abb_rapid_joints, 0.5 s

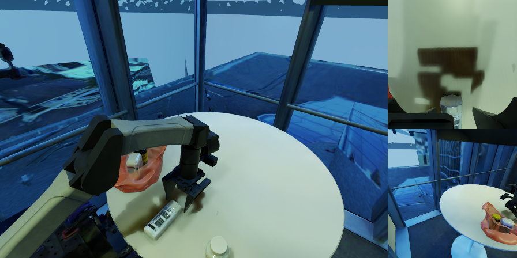R joints -10 146 131 -81 1 -14, 412 -85 40, -12 -1 -99, 7 -100 0, 70. Camera 151 -358 553, 65 54 -54, 65 -76 4
MoveAbsJ [-9.7,146.2,130.8,-81.3,1.4,-13.8], vmax, fine, tool0;
g_MoveTo 70.0;

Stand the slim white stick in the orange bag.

MoveAbsJ [-8.8,148.3,129.0,-80.3,2.4,-12.8], vmax, fine, tool0;
g_MoveTo 69.6;
